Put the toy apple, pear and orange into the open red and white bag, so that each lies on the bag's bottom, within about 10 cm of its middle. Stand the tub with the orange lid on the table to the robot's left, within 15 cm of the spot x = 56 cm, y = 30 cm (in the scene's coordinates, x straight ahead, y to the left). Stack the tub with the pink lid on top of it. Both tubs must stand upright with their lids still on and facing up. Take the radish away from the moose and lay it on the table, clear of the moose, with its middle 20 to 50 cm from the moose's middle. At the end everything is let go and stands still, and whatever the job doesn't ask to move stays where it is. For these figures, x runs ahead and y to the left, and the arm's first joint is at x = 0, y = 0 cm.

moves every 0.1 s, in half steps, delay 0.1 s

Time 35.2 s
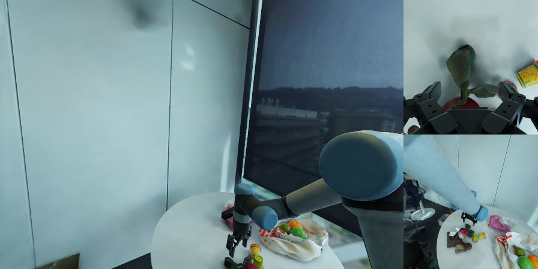C508 R551654411500600500577500564085

R489556497
R498528501
R499514498
hold
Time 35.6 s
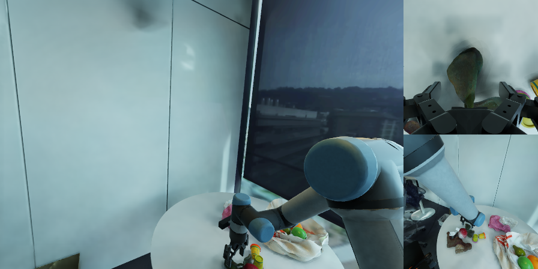C508 R550661411500600500577500564085

hold
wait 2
R496512497500492500479
R495528496500486500479
R495540496500488500480
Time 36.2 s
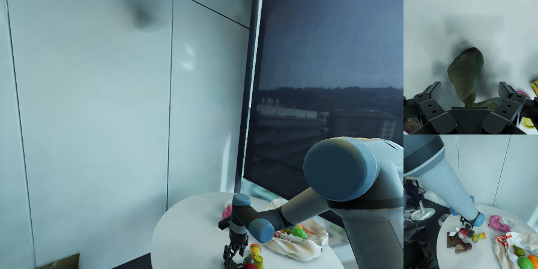C508 R549663410500600500574500567069

R498540496500496500495
R499532498
R501526497
R499514498
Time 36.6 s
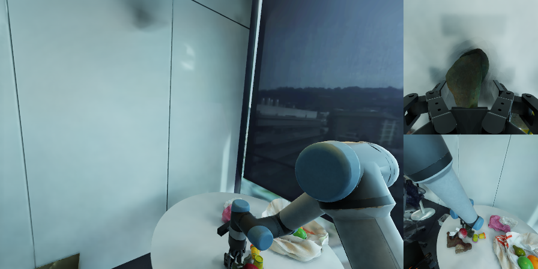C508 R549669410500600500573500568064

R499508498
R500502500500500500460
R500502500500500500460
R500500500500500500460
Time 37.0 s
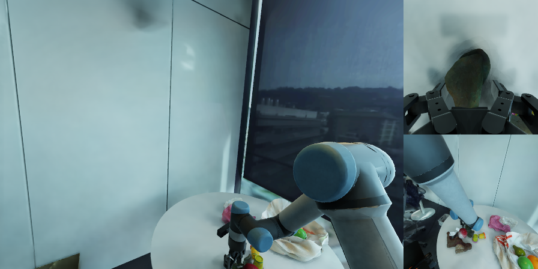C508 R549670410500600500573500569056

R502500499500500500460
R502500499500500500467
R500500500500500500473
R501498502500500500473
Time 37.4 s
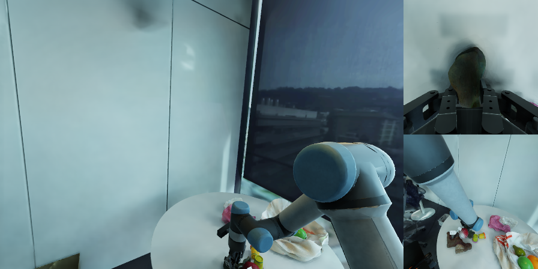C508 R549670410500600500573500569026

R501498502500500500474
R500480500
R500462500
R498424505
R495398512502504499490
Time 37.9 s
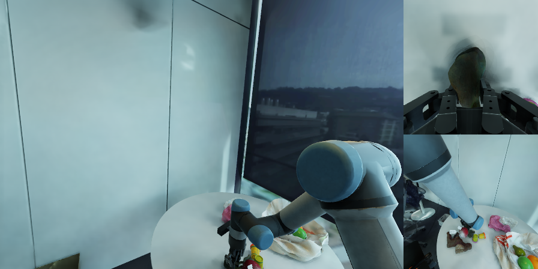C508 R549664409500600499573500569026

R483396539504514498490
R471414564507524496490
R453450598509536495490
R445474617510542492490
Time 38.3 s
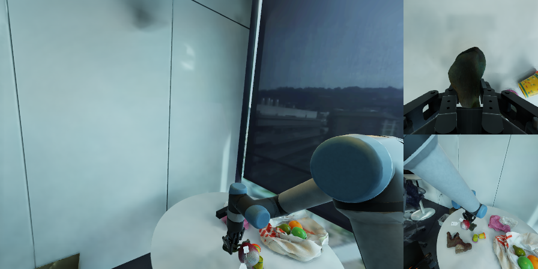C508 R545648419502600503581497559026

R438494629511548492490
R438498629511546492490
R439514627510540492490
R440528624506532494490
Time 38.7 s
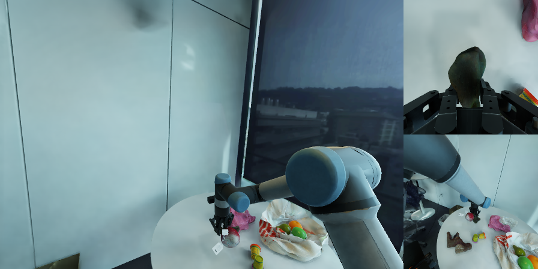C508 R535648440508599507593490535026

R448544606504522495490
R456548590504512498490
R469544560
R478534544
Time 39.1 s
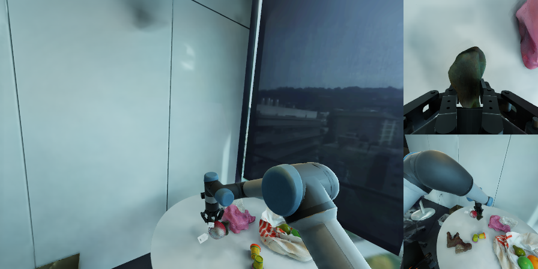C508 R526656461511599509597487523026

R489518517
R495508507
hold
hold
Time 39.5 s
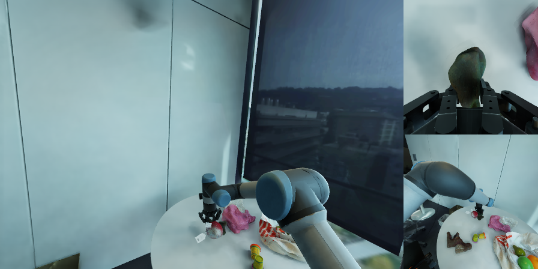C508 R525658463511599509597487523026

hold
R500518500
R500534500
R500546500
R500544500
R499538498
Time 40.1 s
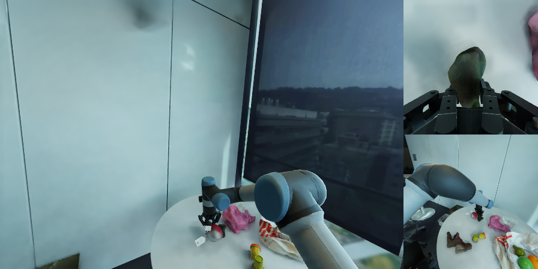C508 R524664463511599509597487523026

R501530497
R501518497
R502510499
hold
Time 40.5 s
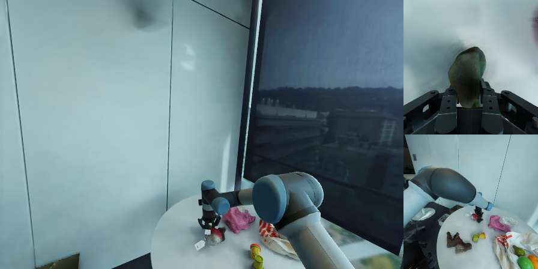C508 R524668463511599509597487523026

hold
R500502500500500500538
R500500500500500500538
R500500500500500500538
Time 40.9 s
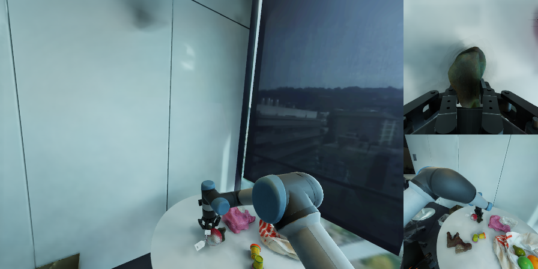C508 R524668463511599509596487523034

R500500500500500500530
R500500500500500500518
R500500500500500500505
hold
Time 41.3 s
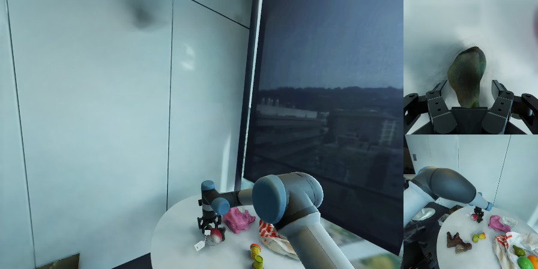C508 R524668463511599509596487523064

hold
R500480500
R500460500
R504420500498502501500
R506394499
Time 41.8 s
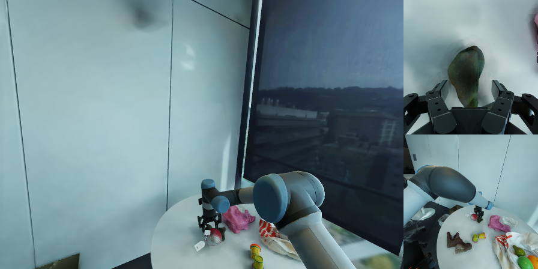C508 R525663462512599508596487523064

R533398489493510504508
R559422479487518505508
R599460464475530509508
R621482455469536510500
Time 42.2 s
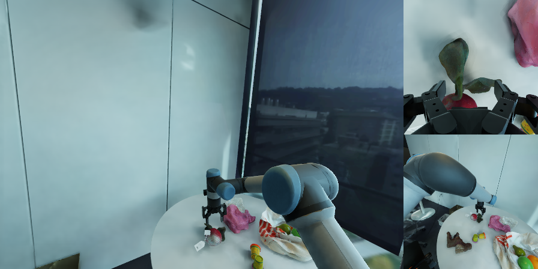C508 R534650459510600499599491514072

R638498448466540512500
R638496448467540511500
R637496446467540511500
R637498446465540510500
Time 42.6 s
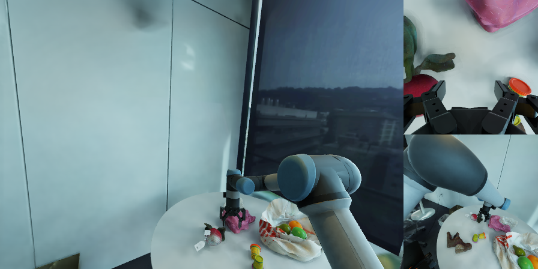C508 R559651449500597476600498491072

R627506444467536511500
R616516446469534510500
R574536448481524506500
R543552454487516505500
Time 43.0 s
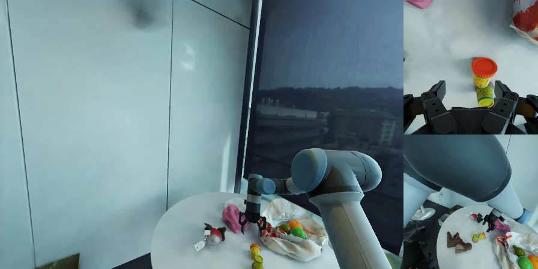C508 R580655439487590459595500470072

R510554465496506502500
R502544474
R498522488
R499508494
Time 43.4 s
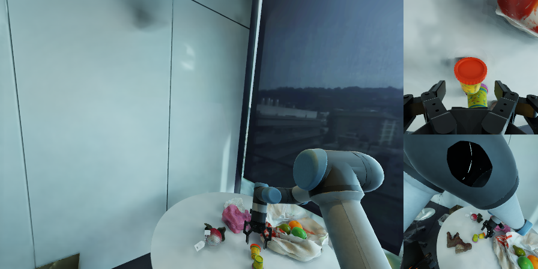C508 R581663433486589458595500468072

hold
hold
R498510492
R494522485
R494530481
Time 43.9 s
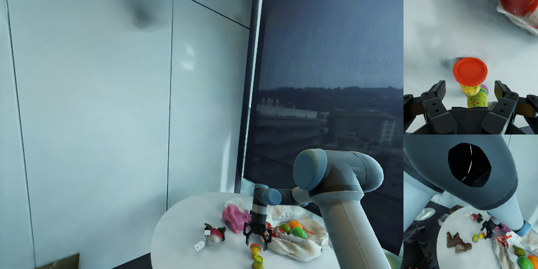C508 R581665432486589458595500468072

R493532483
R495526487
R494522489
R496510493
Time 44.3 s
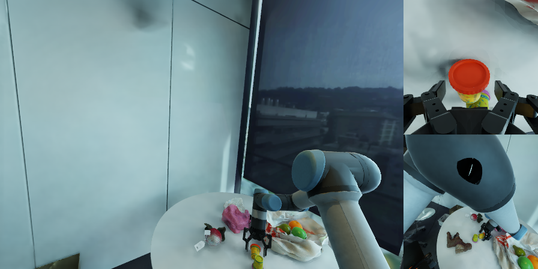C508 R580669430486589458595500467072

R496506497
R497500499500498500460
R497498499500498500460
R497496499500500500460
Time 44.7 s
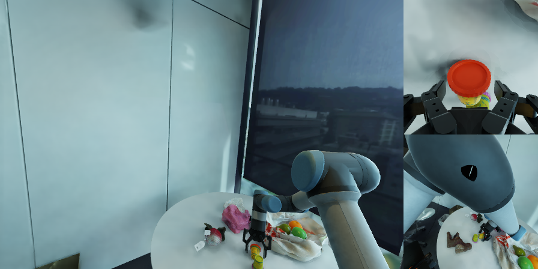C508 R580670429486589457595500468064

R498496501500500500460
R498496501500500500460
R499496503500500500461
R499498503500500500461
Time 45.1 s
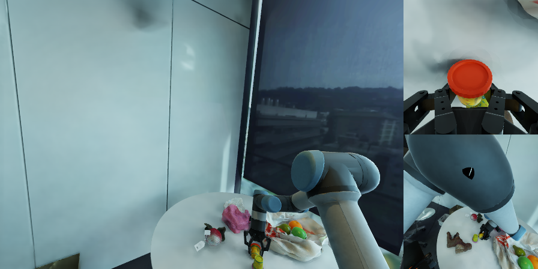C508 R579670429486589457595500468039

R499498503500500500461
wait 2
R497480499
R495460498
R487418493502500499490
R480390493506500499490
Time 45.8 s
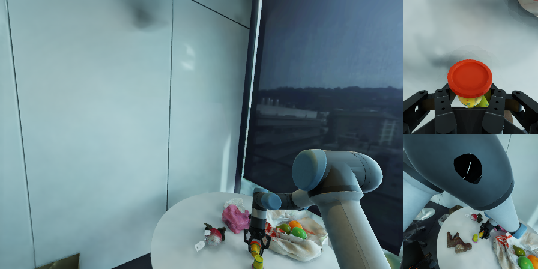C508 R579664429486589457595499468039

R454392482524504489490
R433416473540510478490
R399458457567516464490
R383480452581520456490
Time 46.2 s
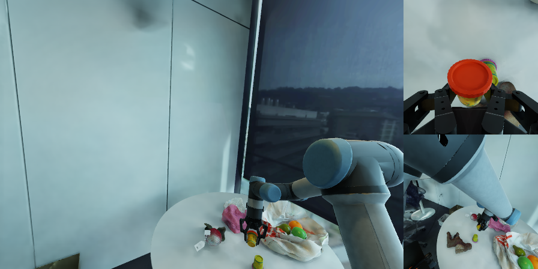C508 R568648425496597478593496463039

R367498445591520450490
R370498446591522450490
R373516446588520452490
R377536446585520456490
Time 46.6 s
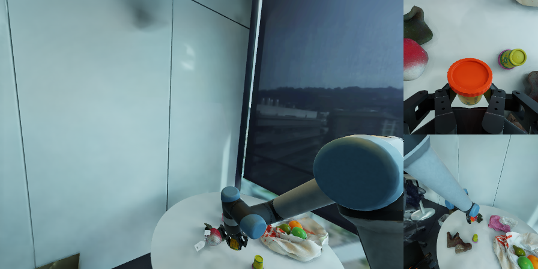C508 R544648415527590533585494447039

R396558452570516462490
R412564459560514467490
R443554474539510479490
R458542482528506485490
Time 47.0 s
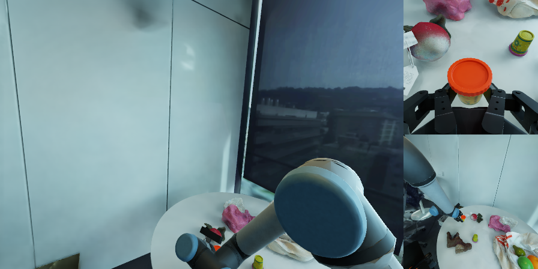C508 R526659407548563561579499438039

R485520492512502493490
R492512498505502497490
hold
hold
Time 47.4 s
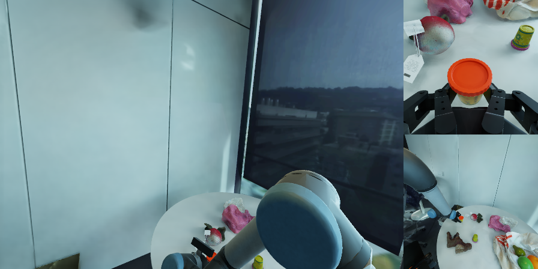C508 R524661406551559563578500437039

hold
hold
R504516503
R506532503
R506542503
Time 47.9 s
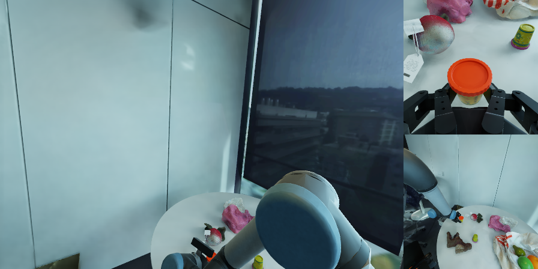C508 R524663406551559563578500437039

R505540504
R502532504
R501524502
R501512502
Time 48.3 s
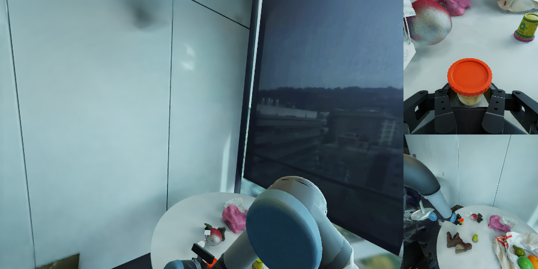C508 R525670407551559563578500437039

R501506502
hold
hold
R500502500500500500531
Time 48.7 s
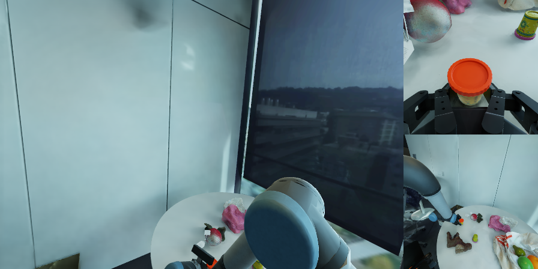C508 R525670407551559563578500437039

R500502500500500500531
R500502500500500500531
R500500500500500500525
R500500500500500500512
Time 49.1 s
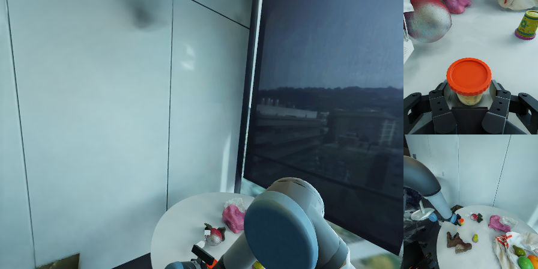C508 R525670407551559563578500437069

hold
hold
R497480495
R492462489
R484428479
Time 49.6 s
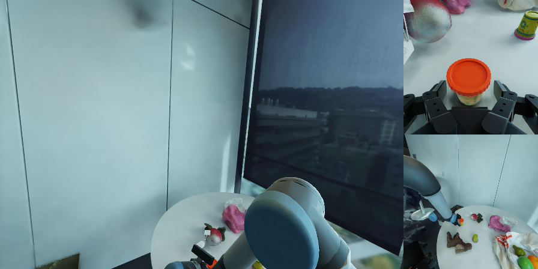C508 R525668406551559563578500437070

R481408474498498501500
R500410484483494507500
R524430498469492515500
R566464525443486524500
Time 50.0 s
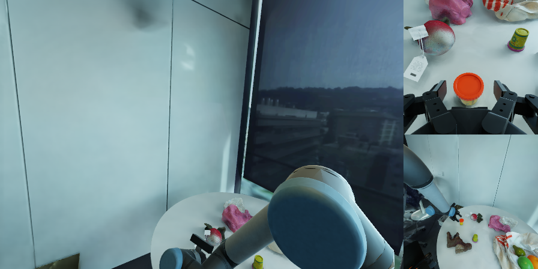C508 R525654404547566559579497439070

R594484542429482532500
R618496554414476538500
R621496555411476542500
R625494557408476541500
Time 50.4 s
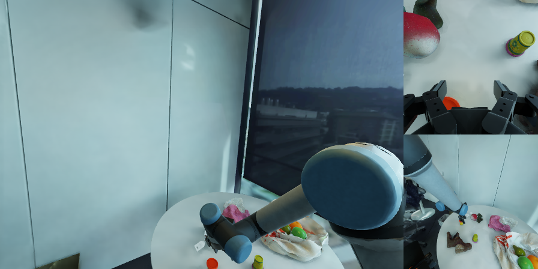C508 R543653412524595522588488454070

R625492557408478541500
R624490560408478541500
R623490558408478541500
R609502545420478537500
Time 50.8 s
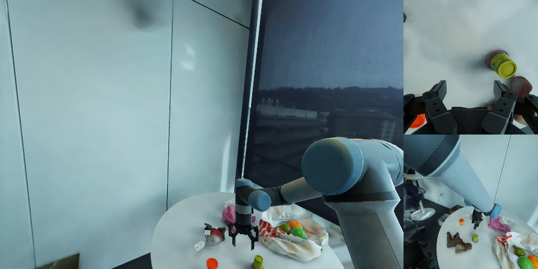C508 R566651423499594465596491474070

R594510531430482531500
R558532498452488521500
R536546478469492515500
R509548463488496507500
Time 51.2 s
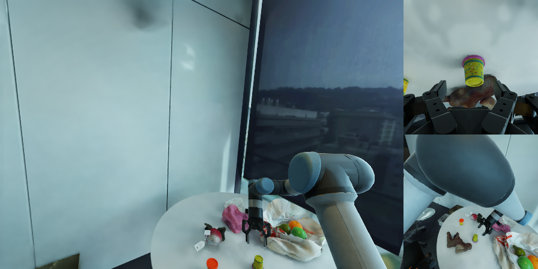C508 R579656425490576435599499484070

R502538467
R497520479
R499508489
hold
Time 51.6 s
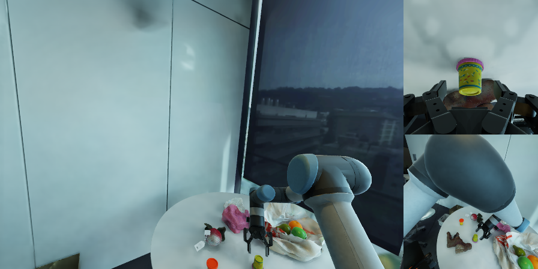C508 R579661421490574434599500485070

hold
R497508486
R496518475
R494526469
R495526473
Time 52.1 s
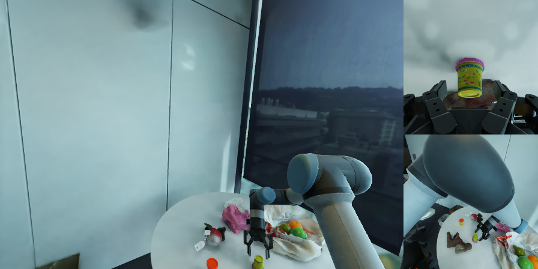C508 R579664417490574433599500485070

R496520480
R496516484
R498508492
R498502496
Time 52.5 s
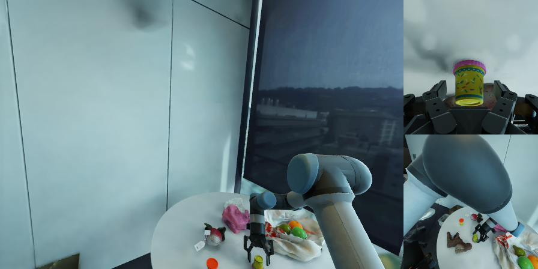C508 R579667414490574433599500485070

R497498499500500500460
R497496499500500500460
R499496498500500500460
R500496500502500499460
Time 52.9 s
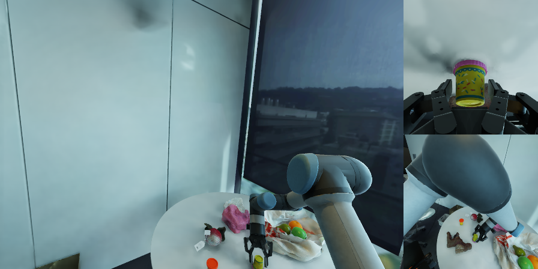C508 R578667414490574433599500485041

R500498500500500500460
R501498502500500500460
R500500500500500500460
hold
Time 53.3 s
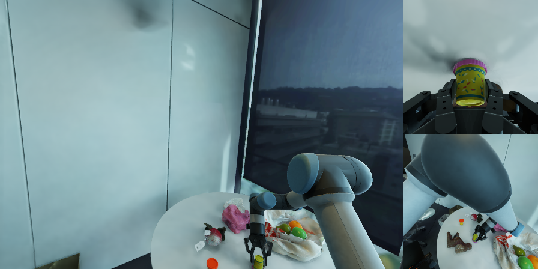C508 R578667414490574434599500485041

hold
hold
hold
R501482502
R501466502504502498490
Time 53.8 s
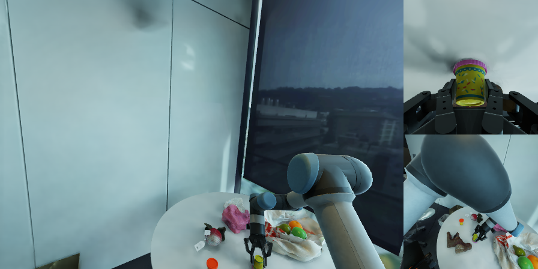C508 R578667414490574434599500485041

R498464505519510485490
R499476510533518473490
R499494514553530455490
R498502517565536448490
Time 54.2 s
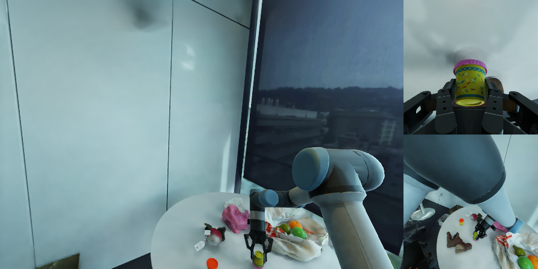C508 R578662416496586449596489475041

R495508516575540441490
R496506518573540442490
R498506517572540440490
R498506517573540442490
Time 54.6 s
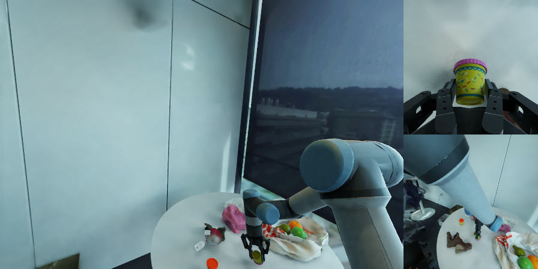C508 R578663419519597485581476447041

R497504515573538442490
R496506514573540442490
R497508511570538444490
R497508511566536446490
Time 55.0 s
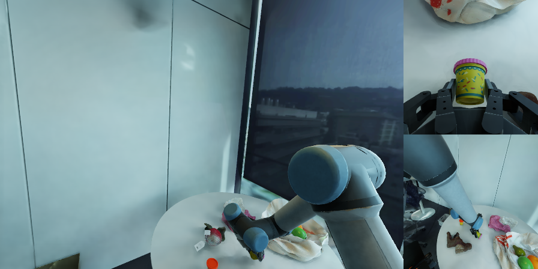C508 R577663422559578522552484416041

R498512508551528456490
R498514508539522467490
R499524503522512481490
R498528501513506491490
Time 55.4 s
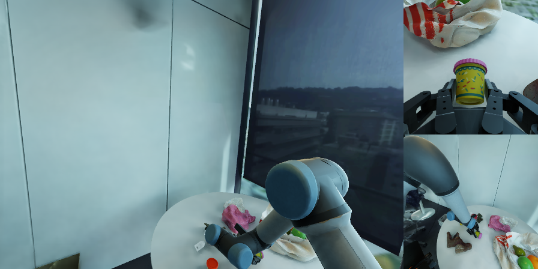C508 R577665424577557530537498407041

R497530499
R497528499
R500518500
R500510500
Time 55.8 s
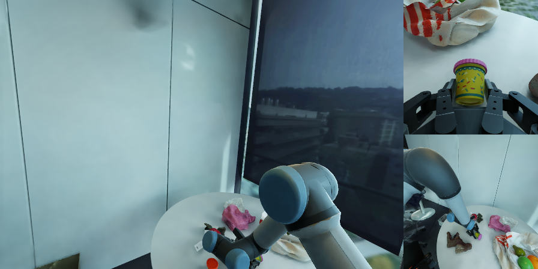C508 R577669424579553530536500407041

R500504500
R499504498
R499504498
R499504498
hold
R500502500500500500529
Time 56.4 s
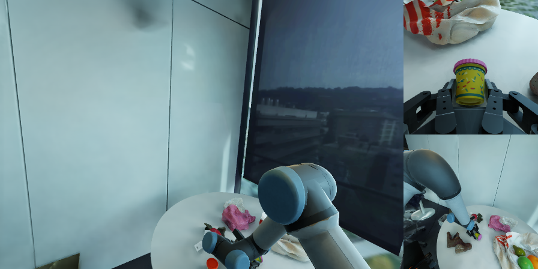C508 R577669423579553530536500407041

R500502500500500500529
R500500500500500500529
R500500500500500500523
R500500500500500500510
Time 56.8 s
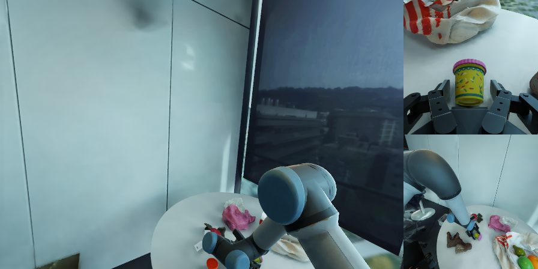C508 R577670423579553530536500407070

hold
hold
R498500501495500512500
R498500501489500526500
R497498499478500555500
